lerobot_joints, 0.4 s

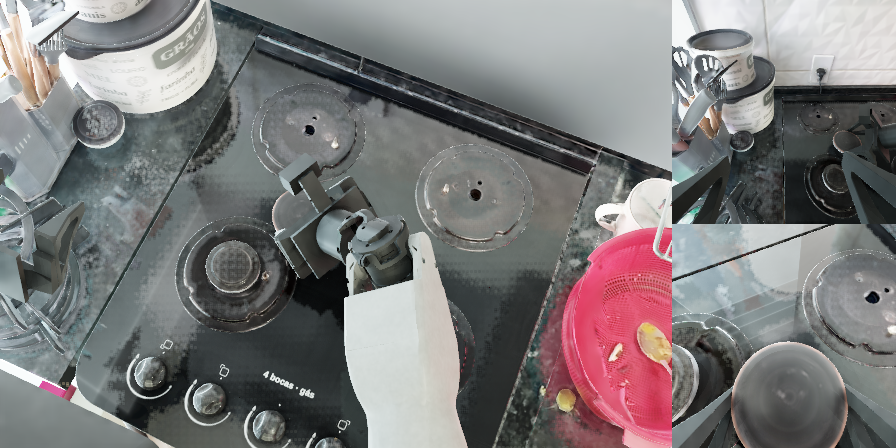R joints -8 -14 31 94 16 -40 48, 521 57 38, 28 63 -72, 91 -41 -2, 79. L joints -44 5 8 -153 10 41 -1, 340 250 301, 93 0 -37, 0 -100 0, 89. Camera 166 -144 1013, 35 15 -93, 40 -91 0
{"right_j1.pos": -7.9, "right_j2.pos": -14.1, "right_j3.pos": 30.8, "right_j4.pos": 94.4, "right_j5.pos": 16.0, "right_j6.pos": -40.1, "right_j7.pos": 47.8, "right_grip.pos": 88, "left_j1.pos": -43.9, "left_j2.pos": 5.3, "left_j3.pos": 7.6, "left_j4.pos": -153.4, "left_j5.pos": 9.9, "left_j6.pos": 41.4, "left_j7.pos": -1.1, "left_grip.pos": 99}

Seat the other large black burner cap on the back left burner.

{"right_j1.pos": -17.7, "right_j2.pos": -10.5, "right_j3.pos": 31.2, "right_j4.pos": 86.4, "right_j5.pos": 17.0, "right_j6.pos": -40.1, "right_j7.pos": 48.1, "right_grip.pos": 70, "left_j1.pos": -43.9, "left_j2.pos": 5.3, "left_j3.pos": 7.6, "left_j4.pos": -153.4, "left_j5.pos": 9.9, "left_j6.pos": 41.4, "left_j7.pos": -1.1, "left_grip.pos": 99}
